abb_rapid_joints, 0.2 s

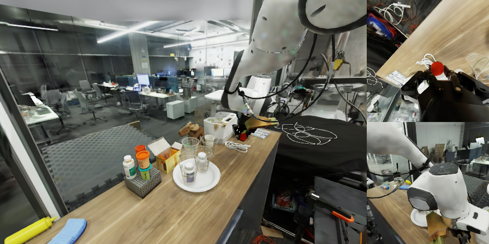R joints 25 47 -49 -121 72 156 -37, 531 -302 107, 21 -21 -96, 64 77 -3, 37. Camera 286 427 488, 64 -68 -37, -74 -67 -4
MoveAbsJ [24.9,47.0,-48.7,-120.9,71.8,156.2,-37.1], vmax, fine, tool0;
g_MoveTo 36.9;

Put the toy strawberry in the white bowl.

MoveAbsJ [12.5,53.8,-47.7,-107.4,69.7,151.7,-44.7], vmax, fine, tool0;
g_MoveTo 0.4;
